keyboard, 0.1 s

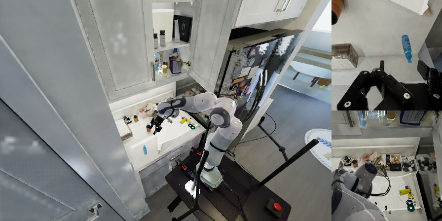R -118 908 755, -51 80 -32, 51 -2 -86, 69. Camera 1099, 0 66 75, 100 0 0

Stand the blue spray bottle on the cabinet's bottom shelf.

> a3 f8 s9 k1 q2 j1 x1
